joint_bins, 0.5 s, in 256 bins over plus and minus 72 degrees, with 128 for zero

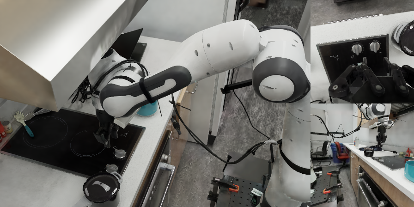R joints 3 8 -2 -115 2 123 7, 580 13 329, -1 3 -100, 14 99 3, 45. Camera 195 696 1176, 24 -71 -66, -95 -31 0

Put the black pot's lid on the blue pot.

139 132 136 131 127 129 164 130
